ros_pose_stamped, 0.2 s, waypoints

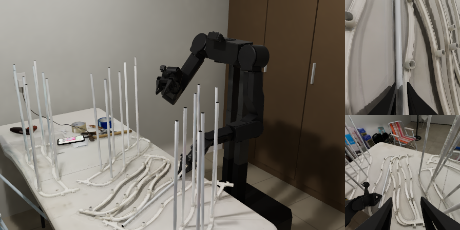R 418 -39 387, 76 45 -46, 49 -87 -4, 42. L 459 197 29, 65 -11 -75, 36 -83 43, 16. Camera 1376 1486 921, -53 -78 -34, -83 56 0
right_pose: {position: {x: 0.4177, y: -0.0385, z: 0.3867}, orientation: {x: -0.828, y: -0.207, z: -0.499, w: 0.149}}
right_gripper: {position: 0.0419}
left_pose: {position: {x: 0.4590, y: 0.1973, z: 0.0292}, orientation: {x: 0.901, y: 0.254, z: 0.318, w: 0.150}}
left_gripper: {position: 0.0159}

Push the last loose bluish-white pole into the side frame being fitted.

right_pose: {position: {x: 0.4175, y: -0.0384, z: 0.3865}, orientation: {x: -0.829, y: -0.207, z: -0.498, w: 0.149}}
right_gripper: {position: 0.0422}
left_pose: {position: {x: 0.4533, y: 0.1964, z: 0.0176}, orientation: {x: 0.904, y: 0.256, z: 0.308, w: 0.150}}
left_gripper: {position: 0.0158}
